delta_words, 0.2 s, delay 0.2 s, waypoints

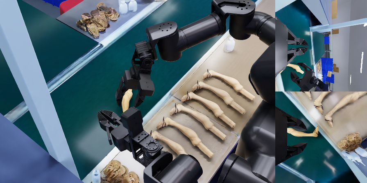R -47 947 727, -26 95 -19, -94 -29 -16, 56. L -118 806 571, -65 22 72, 75 3 67, 5. Camera 1025, -1 77 64, 100 1 0

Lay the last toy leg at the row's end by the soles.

R left 4 down 53 near 5 tipright 1 close 26 L close 1
